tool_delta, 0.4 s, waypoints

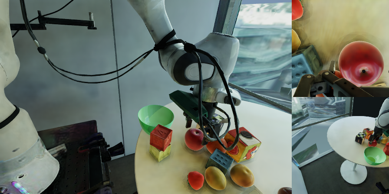R 192 373 382, -3 100 0, -36 -1 93, 87. Camera 429, 1 48 87, 100 -2 0

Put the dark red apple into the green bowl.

R497499513501497500501
